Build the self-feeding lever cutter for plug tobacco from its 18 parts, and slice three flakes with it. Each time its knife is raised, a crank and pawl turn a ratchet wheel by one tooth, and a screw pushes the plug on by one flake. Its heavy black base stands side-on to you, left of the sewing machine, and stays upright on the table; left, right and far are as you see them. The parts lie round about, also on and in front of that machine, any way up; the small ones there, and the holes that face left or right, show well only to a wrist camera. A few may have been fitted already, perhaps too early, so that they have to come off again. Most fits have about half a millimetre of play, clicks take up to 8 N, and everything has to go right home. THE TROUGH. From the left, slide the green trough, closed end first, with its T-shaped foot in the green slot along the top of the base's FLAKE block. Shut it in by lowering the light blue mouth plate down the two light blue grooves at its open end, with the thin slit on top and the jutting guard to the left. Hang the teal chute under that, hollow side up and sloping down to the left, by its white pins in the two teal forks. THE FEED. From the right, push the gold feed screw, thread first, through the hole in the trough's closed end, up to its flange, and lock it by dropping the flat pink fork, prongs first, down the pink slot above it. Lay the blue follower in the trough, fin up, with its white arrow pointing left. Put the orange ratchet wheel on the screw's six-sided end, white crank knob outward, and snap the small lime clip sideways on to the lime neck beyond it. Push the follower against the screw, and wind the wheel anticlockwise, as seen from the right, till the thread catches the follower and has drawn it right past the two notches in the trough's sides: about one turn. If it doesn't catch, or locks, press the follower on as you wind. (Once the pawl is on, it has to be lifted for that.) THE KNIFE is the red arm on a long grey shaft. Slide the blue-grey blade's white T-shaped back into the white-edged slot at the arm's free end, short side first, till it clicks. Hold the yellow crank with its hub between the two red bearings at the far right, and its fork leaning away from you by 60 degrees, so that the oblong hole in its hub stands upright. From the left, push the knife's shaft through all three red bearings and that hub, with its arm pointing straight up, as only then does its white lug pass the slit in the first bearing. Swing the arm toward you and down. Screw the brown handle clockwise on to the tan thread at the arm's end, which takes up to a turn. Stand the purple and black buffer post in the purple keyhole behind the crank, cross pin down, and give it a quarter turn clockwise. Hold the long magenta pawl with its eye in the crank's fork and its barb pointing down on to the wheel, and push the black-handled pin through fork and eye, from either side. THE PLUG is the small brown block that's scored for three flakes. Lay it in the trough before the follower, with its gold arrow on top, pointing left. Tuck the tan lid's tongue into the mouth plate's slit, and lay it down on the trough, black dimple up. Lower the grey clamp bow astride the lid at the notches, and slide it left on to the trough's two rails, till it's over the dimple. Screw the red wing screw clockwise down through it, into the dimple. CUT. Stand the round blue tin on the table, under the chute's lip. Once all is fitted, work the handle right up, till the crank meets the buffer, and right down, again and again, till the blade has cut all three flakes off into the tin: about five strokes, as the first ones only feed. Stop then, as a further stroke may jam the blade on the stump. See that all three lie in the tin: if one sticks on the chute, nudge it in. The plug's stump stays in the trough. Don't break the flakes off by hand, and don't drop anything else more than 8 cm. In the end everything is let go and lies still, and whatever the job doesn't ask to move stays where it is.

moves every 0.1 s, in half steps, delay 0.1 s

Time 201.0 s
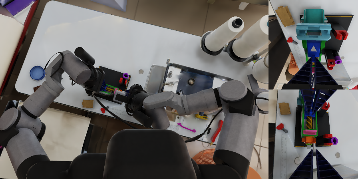C579 R488765299453580538528473592010e576679276 L464764303522597493530500595008e406694257

R491494483 L511500496
R491494485 L511500496
R491494485 L510500498
R490494488 L510498498
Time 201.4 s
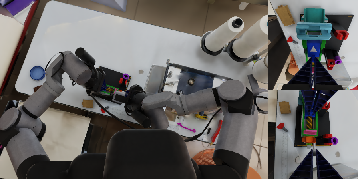C579 R488765298454580538528473592010e576678277 L465764303522597493530500595008e406695257

R490494488 L510498498
R492494487 L508498499
R492496487 L508500499
R492496489 L508498499
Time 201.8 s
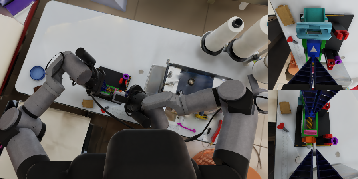C579 R487765298454580538528473592010e576678277 L465764302522597493530500595007e406695257

R492496489 L508498499
R492496489 L508498499
R492496489 L508498499
R492496489 L506498499
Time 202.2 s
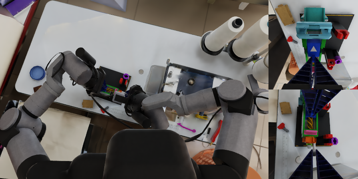C579 R487765298454580538528473592010e576678277 L465764302522597493530500595007e406695257

R492498491 L506498499
R492498491 L504498501
R492498491 L502500502
R492498491
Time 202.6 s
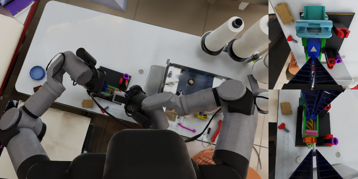C579 R487765297454580538528473592010e576678277 L466764302523597493531500595007e407695257

R492498491
R492498491
R492498491
R492498491
R492498491
R492498491
R495498495498498502514
R498498498500500500513
R500500502500500500509
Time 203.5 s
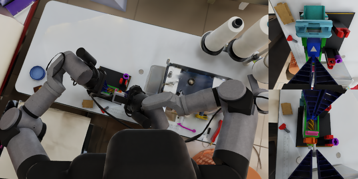C579 R486765297453580537527473593016e576678277 L466764302523597493531500595007e407695257

R507502507
R509502506
R514492501
R518482497
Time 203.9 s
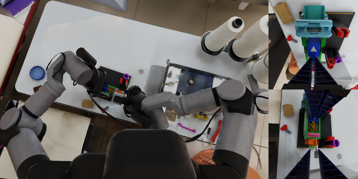C579 R486764296452580536527474593021e576678277 L466764302523597493531500595007e407695257

R516484497
R513494502
R511500504
R509500504
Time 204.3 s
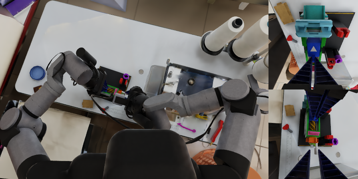C579 R487762295452580536526474593021e577677277 L466764302523597493531500595007e407695257

R509502504
R509502506
R509502506
R507502503
R502500502
hold
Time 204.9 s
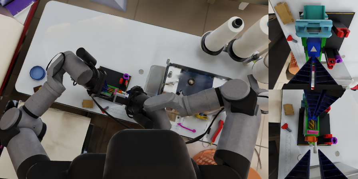C579 R488762296453580537527473592021e577677277 L466764302523597493531500595007e407695257

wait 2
R500504502
R501508504
R501508504500502500500
R500508502
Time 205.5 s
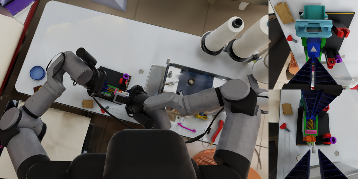C579 R488762297453580538528473592021e577677277 L466764302523597493531500595007e407695257

R500508500
R498506500
R498506498498500500500
R498508500
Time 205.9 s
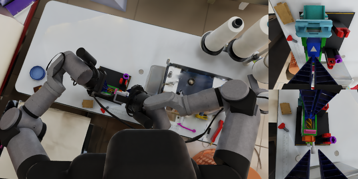C579 R488763298454580538529473592021e577677277 L466764302523597493531500595007e407695257

R498508500
R498508498
R497508496
R495508497
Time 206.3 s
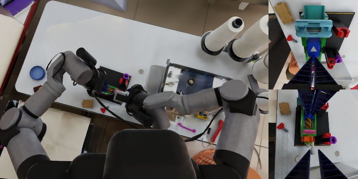C579 R488764298454580538529474592021e577678277 L466764302523597493531500595007e407695257

R496506499
R496506499
R498506498
R497506496500500500478
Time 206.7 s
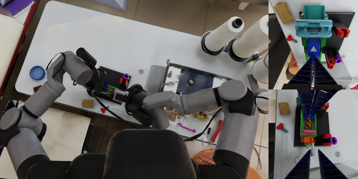C579 R488765299454580538529474592021e576678277 L466764302523597493531500595007e407695257

R499504496500500500478
R500502498500500500490
R500502498500500500490
R500502498500500500490
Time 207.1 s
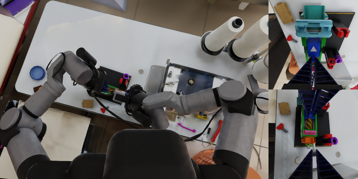C579 R488766298454580538529474592011e576679276 L466764302523597493531500595007e407695257

hold
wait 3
L500500500500500500514
L500500500500500500513
L500500498500502500510
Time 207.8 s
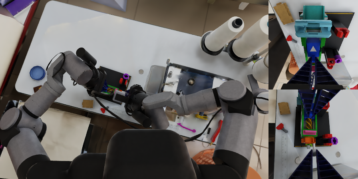C579 R487766298454580538529473592011e576679276 L466764303523597494531499595018e407695257

L499500494
L499500496
L499500496
R500498498 L497490496
R500498498 L496480499
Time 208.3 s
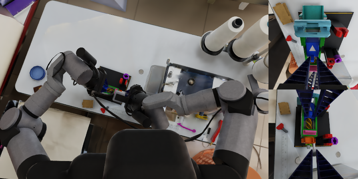C579 R487766298454580538529474592011e576679276 L466764302523597493531500595019e406694258

R499496496 L496476503
R499496496500500502490 L496478503
R497496496 L498486502
R497498496 L498488502
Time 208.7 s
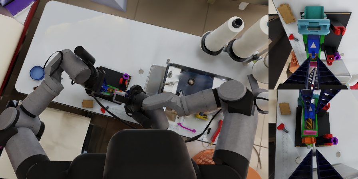C579 R487765298453580538530473592011e576679276 L465760303523597493531499595019e405693258

R497496496 L498486500
R497496496 L496484501e489482506
R497496496 L498486502e489482506
R497498496 L498488502
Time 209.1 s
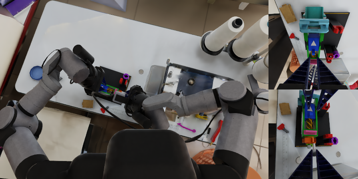C579 R487765298453580538530473592011e576679276 L465757303523597493531500595019e404691259

R497498496 L500490500
R497498496 L498490500
R497496496 L498490500
R497498496 L498494500
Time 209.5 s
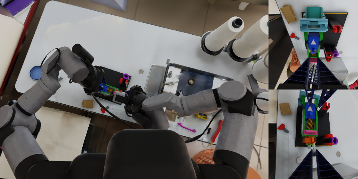C579 R487765297453580538530473592011e576679276 L464756303523597493531499595019e404690259

R497498494500498498490 L500498500
R497498494 Le495488505
R497498493 Le493486505
R497500493
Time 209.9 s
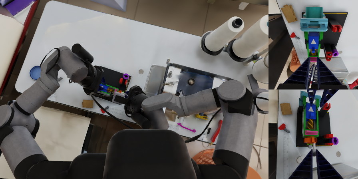C579 R487764297454580538529473592011e576679276 L464755303523597493531499595019e403689260

R497500493
R496500491498498498490
R496502489
R496502489
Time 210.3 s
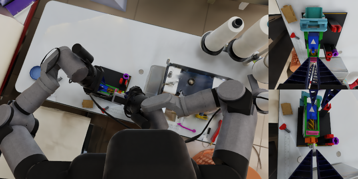C579 R487764296454581538529473592011e575679277 L464755303523597493532499595019e403688260

R496502489500500498490
R495504487
R495506485
R495506485498498498490
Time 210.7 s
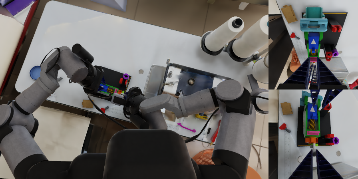C579 R487764296456581539529472591011e574679277 L464755303523597493531499595019e403688260

R495506487
R495506487
R496506489
R496506489
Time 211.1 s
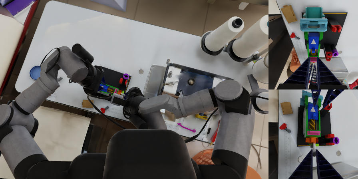C579 R487764296456581539529472591011e574680277 L464755303523597493531499595019e403688260

R496504489
R496504489
R496504489
R496504489
R496504489
R496504489
R496504489
R496504489
R496504489
R497504493498498500514
R499502494498500500512
R500500500500500500508
R503498507
R503498507
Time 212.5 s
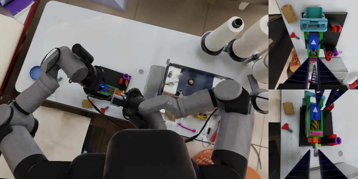C579 R486765294456581538529473592021e574680277 L464755303523597493531499595019e403688260

R503498507
R509488502
R512478498
R507480497
R504490501
R503496506
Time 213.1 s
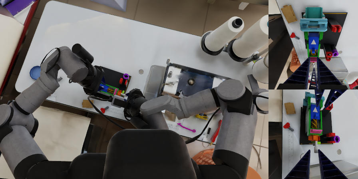C579 R488762293456581537529473592021e575678277 L464755303523597493531499595019e403688260

R503498507
R501498506
R501498506
R501498506
R501498506
R501498504
hold
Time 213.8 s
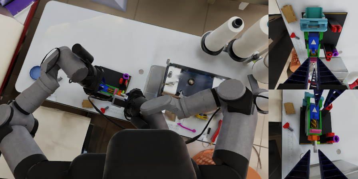C579 R488762293456581538529473592021e575678277 L464755303523597493531499595019e403688260

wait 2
R500502502
R499504504500502502500
R499506504
R498508500
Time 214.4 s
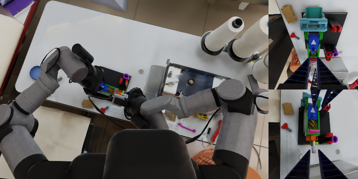C579 R488762295456581539530472591021e575678277 L464755303523597493531499595019e403688260

R498506500498502502500
R498506498
R498506498
R498506500
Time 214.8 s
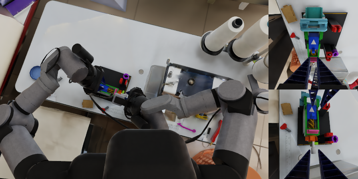C579 R488763295456581539531473591021e575679277 L464755303523597493531499595019e403688260

R496506499
R495508497
R495508497
R496508499
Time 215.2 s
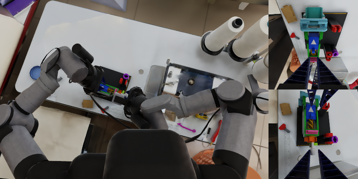C579 R488764296456580539532473591021e575679277 L464755303523597493531499595019e403688260

R495506497
R497506494498500500478
R499504494498500500478
R499504494498500500490
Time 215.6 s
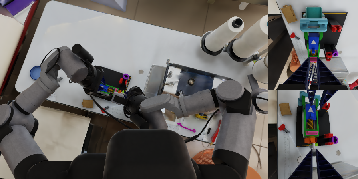C579 R487764296456580539532473591011e575680277 L464755303523597493531499595019e403688260

R499504494498500500490
R499504494498500500490
R499502496
R499502496
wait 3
R499498494500498498490
R497496493499496496490
R497496493
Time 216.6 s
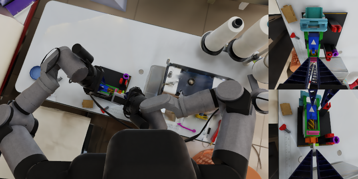C579 R487764295456581538531474591011e574680277 L464755303523597493531499595019e403688260

R497500494
R497500496500500498490
R497500494
R499500496
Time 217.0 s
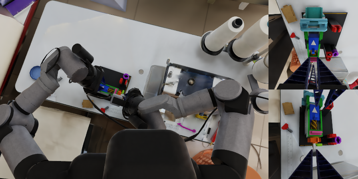C579 R486765294457582537530475592011e573680277 L464755303523597493531499595019e403688260

R500500500502500498490
R500500498
R500502498
R500502500502502498490
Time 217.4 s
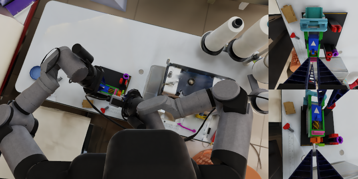C579 R486765293457582537530474592011e572680277 L464755303523597493531499595019e403688260

R500502498
hold
R500502502
R500504500
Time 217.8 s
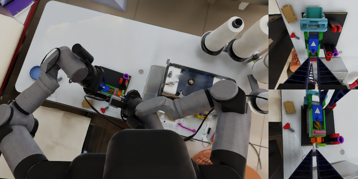C579 R486766292458583538531474592011e571681277 L464755303523597493531499595019e403688260

R500504500502502498490
R500502500
hold
hold
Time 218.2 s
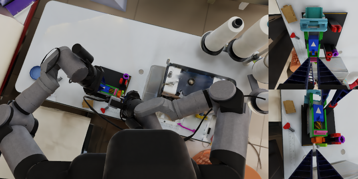C579 R485766292459583538531473591011e570682277 L464755303523597493531499595019e403688260

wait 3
R500504502
R500508502500502500490
R500506502
R502506502
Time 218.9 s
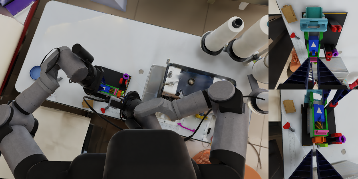C579 R485767292460583538532473591011e570683277 L464755303523597493531499595019e403688260

R503506504500504500490
R501508504
R501506504
R503506506
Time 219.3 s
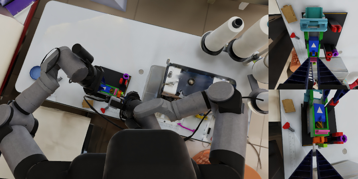C579 R485769292460583539533474591011e569683276 L464755303523597493531499595019e403688260

R503506506
R503504506500502500490
R503504506
R503506507502502502490
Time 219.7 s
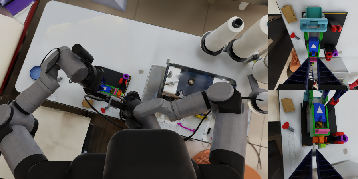C579 R485770292460583539533474591011e569684276 L464755303523597493531499595019e403688260

R503506507
R503504506
R503504507500502500490
R504504509
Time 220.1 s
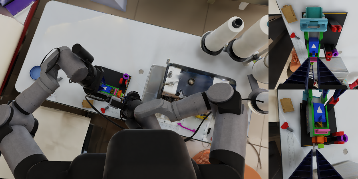C579 R485770292460582540534473590011e570685276 L464755303523597493531499595019e403688260

R504504509500504502490
R503502507
R503502507
R503500506
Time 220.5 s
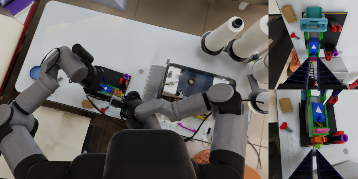C579 R486771293459582540535474590011e570685275 L464755303523597493531499595019e403688260

R503500506
R503500506
R503500506
R503500506
R503500506
R501500504
hold
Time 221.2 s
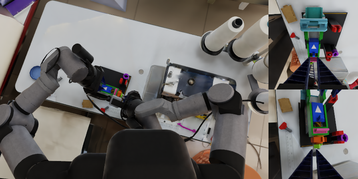C579 R486771293459582540536474590011e570685275 L464755303523597493531499595019e403688260

hold
hold
hold
R501500504
R501500508
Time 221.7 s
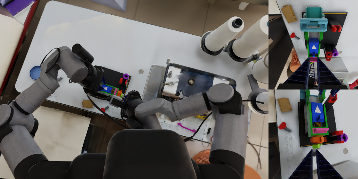C579 R486771294460582540536474590011e570685275 L464755303523597493531499595019e403688260

R501500508
R501500508502500502490
R504500509
R501500506
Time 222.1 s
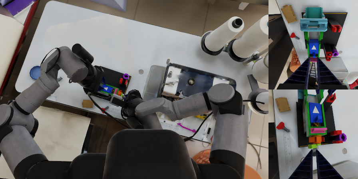C579 R486771295460582541536474589011e571685275 L464755303523597493531499595019e403688260

R501500506500500502490
R501498506
R501498506
R501498504501498504490
